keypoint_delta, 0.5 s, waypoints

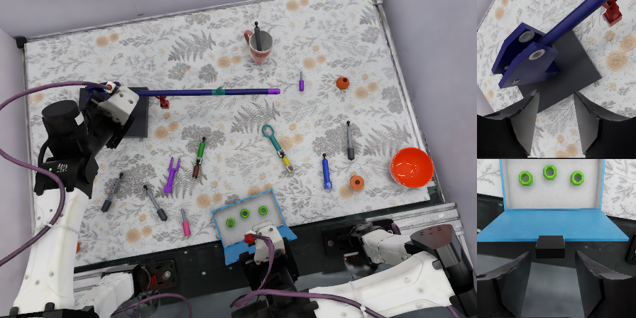R 59 732 -93, -20 83 53, 94 0 35, 51. L -305 709 236, 12 65 75, 78 40 -47, 42. Camera 883, 0 98 18, 100 0 0

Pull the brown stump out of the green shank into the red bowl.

R505464496501502501509499503 L586496450476556392461598360
